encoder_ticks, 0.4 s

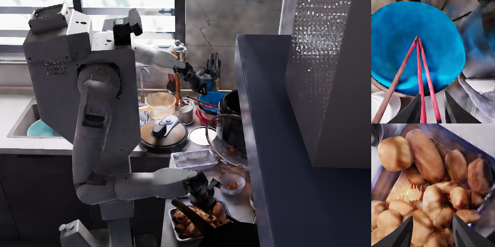R joints 15 0 -16 117 74 -41 91, 389 -291 98, 24 17 -96, 59 -81 1, 45. L joints -11 72 -10 -117 113 19 -53, 500 442 236, 56 13 -82, 41 -90 13, 25. Camera 150 -1466 1356, 11 82 -56, 99 -13 0
2224,2051,1871,3382,2891,1579,3082,45,1920,2873,1937,715,3332,2268,1445,25

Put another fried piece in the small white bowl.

2226,2055,1873,3366,2880,1583,3057,45,1920,2873,1937,715,3332,2268,1445,26
